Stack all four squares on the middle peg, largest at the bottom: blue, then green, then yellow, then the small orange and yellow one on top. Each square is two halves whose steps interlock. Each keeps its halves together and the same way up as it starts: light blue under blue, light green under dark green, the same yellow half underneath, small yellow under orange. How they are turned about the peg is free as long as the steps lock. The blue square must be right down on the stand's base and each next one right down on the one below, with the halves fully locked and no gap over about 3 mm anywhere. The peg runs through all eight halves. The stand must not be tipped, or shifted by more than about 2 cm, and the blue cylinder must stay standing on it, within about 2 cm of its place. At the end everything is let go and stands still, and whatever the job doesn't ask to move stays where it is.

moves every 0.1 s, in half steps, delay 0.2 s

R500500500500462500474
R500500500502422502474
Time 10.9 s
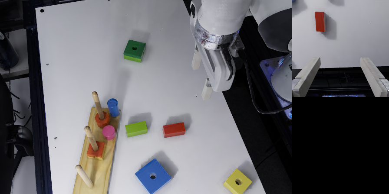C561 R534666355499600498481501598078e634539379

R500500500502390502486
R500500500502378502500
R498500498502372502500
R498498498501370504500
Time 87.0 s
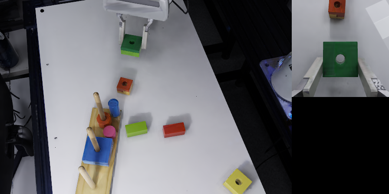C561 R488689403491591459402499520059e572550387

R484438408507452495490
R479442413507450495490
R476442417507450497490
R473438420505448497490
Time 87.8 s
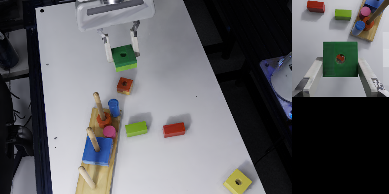C561 R483667374512591460405499469059e577547379

R467436427506444499490
R464442424506444499490
R459448425506444499490
R458460425506446499490
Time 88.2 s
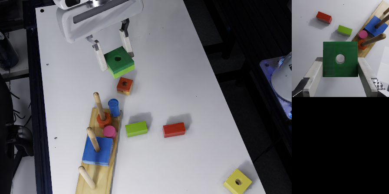C561 R481655362522591465417499444059e576547377

R453470426504448499490
R457486445504460499490
R456494443506460499490
R454498440506460499490
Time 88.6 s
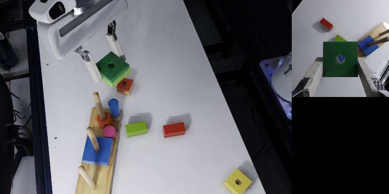C561 R478645349529591472434498425059e573549373

R459500448506464499490
R457504435506462499490
R455508428506458499490
R458512439506464499490
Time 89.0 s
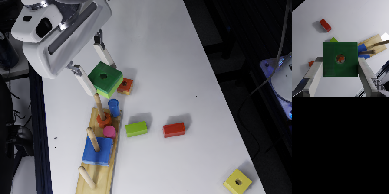C561 R474642340534591478450498414059e567553370

R454520432506464501490
R453528434506464501490
R454530440504466501490
R459538448504474501490
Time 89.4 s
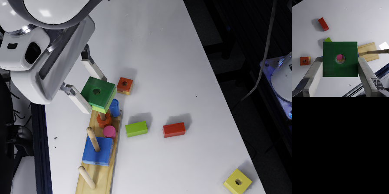C561 R471641329537592485466498406059e560559366

R462542459504480501490
R466542470506486501490
R472538477506490501490
R475532482506492501490
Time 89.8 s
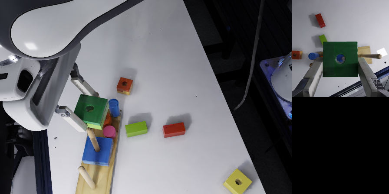C561 R468645321539591490479498402059e554566362

R477528485506492501490
R480528489506494501490
R481530492506496501490
R485534495505496503490
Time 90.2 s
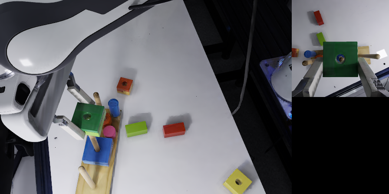C561 R467648318540591491482498402059e552570361

R486532497505496503490
R484526496505496503490
R484524496505498503490
R484522496505498503490
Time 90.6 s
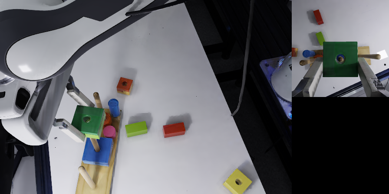C561 R466650318540591492483499401059e551571360

R484520496505498503490
R484520496505498505490
R485518495
R487512495
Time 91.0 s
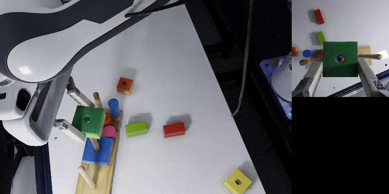C561 R466650318540591493484499401059e551572360

R493506496
R494500499
hold
R500496500
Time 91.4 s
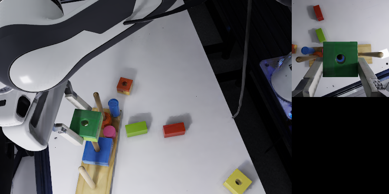C561 R465653317539592494485500401059e550573359

hold
R504498501
R504500501
R504500501
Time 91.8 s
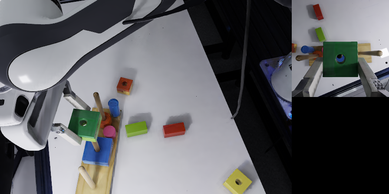C561 R464652317538592494485500401059e550573359

R504500501
R504500501
R504500501
R504500501
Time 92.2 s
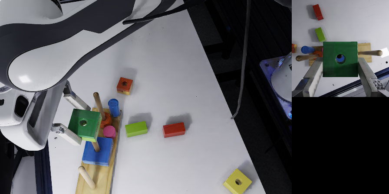C561 R464653317539592494484500401059e550573359

R504500501
R504500501
R504500501
R504500501
R504500501
R504500501
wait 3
R502496502
R502500502
R503504503
R506508501
R506510501
R504506501
hold
hold
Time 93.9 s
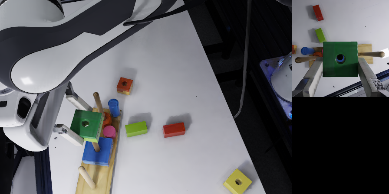C561 R465654318539592494484501401059e550573359

hold
hold
hold
hold
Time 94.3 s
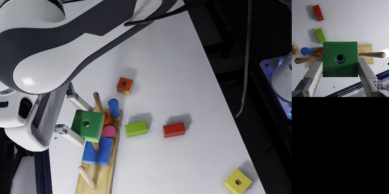C561 R465654318539592494484501401059e550573359

hold
hold
hold
hold
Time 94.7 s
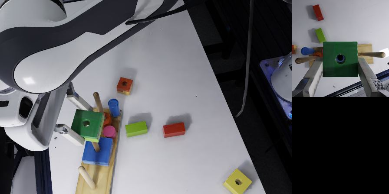C561 R465654318539592494484501401059e550572360

R498506500
R496510499
R496518499
R496526499
R496536499
R496544499
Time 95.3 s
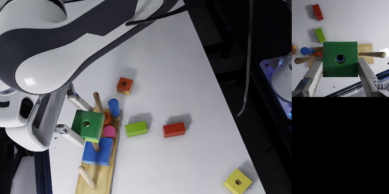C561 R465655318538592494483501401059e550572360

R496554499
R494560499
R494578499
R492594500
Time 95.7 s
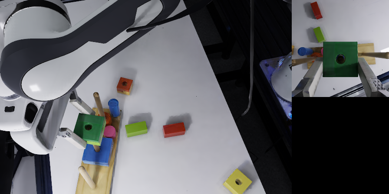C561 R466660318538592494483501401059e550572360

R492584500
R492584500
R492578500
R491572502
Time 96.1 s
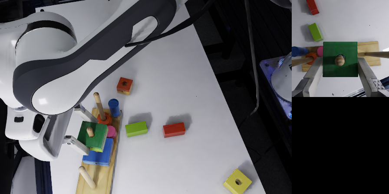C561 R466671317538592493482501402059e549574360

R491564502
R491556502
R491546502
R491540502
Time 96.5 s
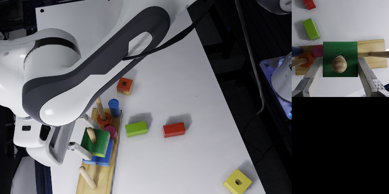C561 R466680317539592493482500402059e547577359

R489536502
R489534502
R489528502
R491528502
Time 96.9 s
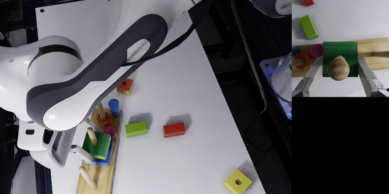C561 R466684317539592493482500402059e546579359

R491528502
R491528502
R491524502
R491520502
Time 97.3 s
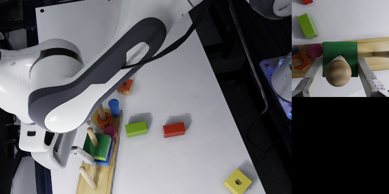C561 R466686317539592493482500402059e546580359

R491516502
R491516502
R491514502
R492510500
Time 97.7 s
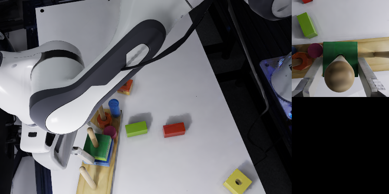C561 R466687318539592493482500402059e545580359

R492506500
R492500498
R494498499
R496498499
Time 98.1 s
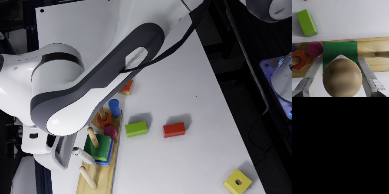C561 R466689318539592494484500401059e545581359

hold
hold
hold
hold
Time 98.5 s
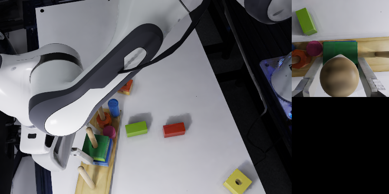C561 R465689318538592494484500401059e544582359

hold
hold
R502498500500500500514
R502498500500500500511
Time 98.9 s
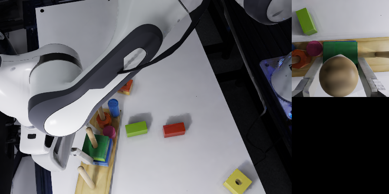C561 R465689318539592494484500401059e544582359

R502498500500500500509
hold
hold
hold
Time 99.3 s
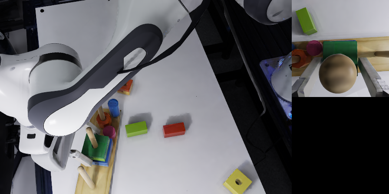C561 R465689318538592494484500401069e544582359

R502492502
R499482504
R492460506
R486438509
R501428504500498500500
R521426499500494500500
R554440490500486500500
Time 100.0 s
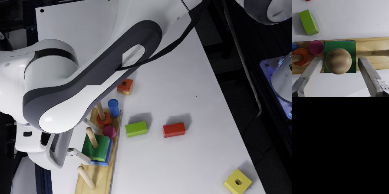C561 R464685318539592494484500401069e545582359

R582454482500480500500
R597468481500476500500
R609478482500472500500
R610484484500472502500
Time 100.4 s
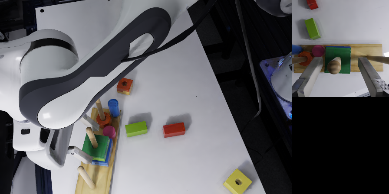C561 R468676315540592496490500400069e548577359

R612488484500470502500
R588490493501478504500
R588492493501478504500
R590492492499476504500
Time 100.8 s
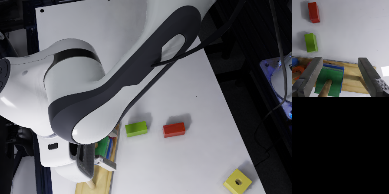C561 R481674310541591501504500400069e554568358

R599492488499472504500
R579494493499478506500
R584492492499478506500
R588490491499476506500
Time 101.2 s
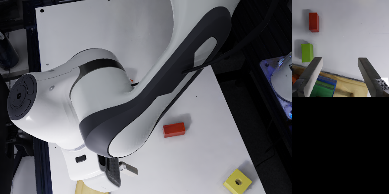C561 R492673307541591506515500401069e560562357

R597490487499472506500
R577492493501478506500
R582492492501476506500
R586492493499476506500
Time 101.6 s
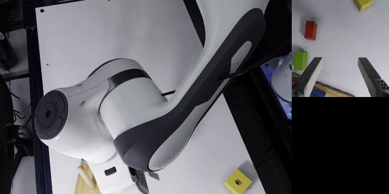C561 R503672303540591510527499404069e565557356

R595494489499472504500
R575496496499478506500
R579494495499478506500
R581494496499476506500
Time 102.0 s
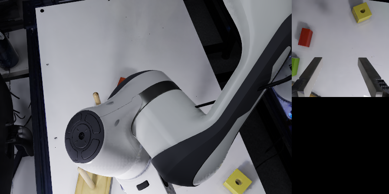C561 R514672299539591515538499407069e571553355

R592492492499472506500
R574494498499478506500
R579494497498478508500
R582496498499476506500
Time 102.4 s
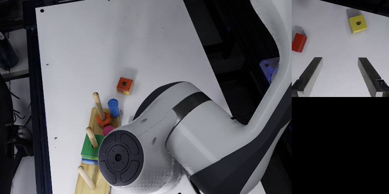C561 R525671296537591519548499412069e576550354

R591498496499472506500
R574498500499478506500
R575504503498478508500
R570508506498480508500
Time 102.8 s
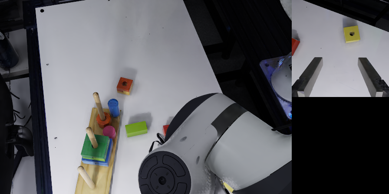C561 R537670292535591524558499419069e582547353

R570512508499480506500
R561510510499484506500
R548516515497490505500
R535520518497494505500
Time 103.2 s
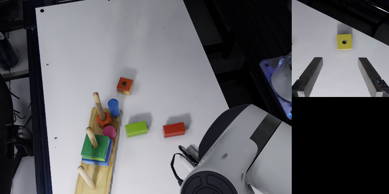C561 R547671290532591527566499425069e586545353

R528524523497496505500
R524522522497496505500
R524520520
R519514517
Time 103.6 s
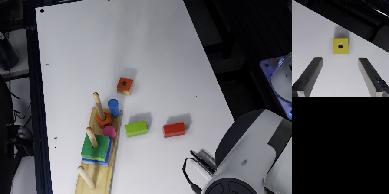C561 R551674290531591528569499427069e588545352

R517512516
R514514518
R512516519
R512514519
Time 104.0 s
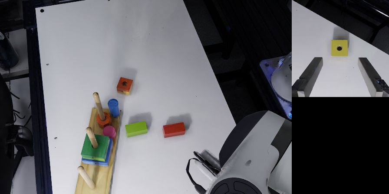C561 R553677291530591528569499428069e588545352

R511510517
R507506516
R507504514
R505502513
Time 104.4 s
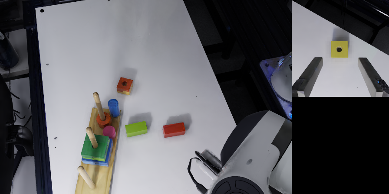C561 R554678291530591528569499428069e588545352

R505500513
R506498512
R502496509
R501496504
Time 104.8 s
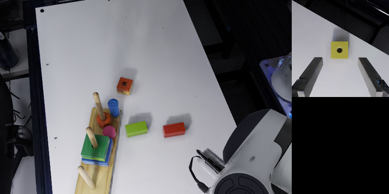C561 R555679292529592527569499428069e589544353

hold
hold
R499502496
R499502496
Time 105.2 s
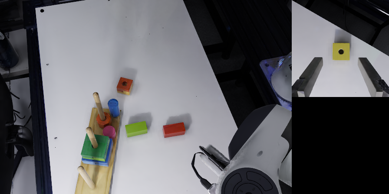C561 R555678293527592528570501428069e591543353

R499502496
R499502496
R499502496
R501502494
R501502494
R501502494
R501502494
R501502494
R501502494
R501502494
R501502496
R501502496
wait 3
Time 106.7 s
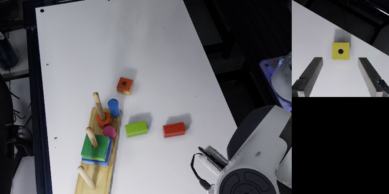C561 R555678293528592527570500428069e591543353

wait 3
R503506505
R505512505
R513534513
R520554519
R527574525
R528580529
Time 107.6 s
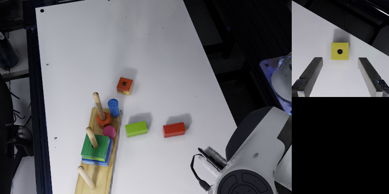C561 R555680293529592527570499428069e590544353

R521566527
R511554523
R503546521505500507500
R496544518505500507500
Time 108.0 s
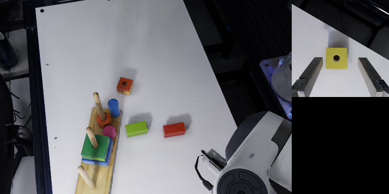C561 R560690295531591526569496428069e586546351

R494542517505500507500
R495540515505500507500
R495536515504500509500
R495532515504498509500
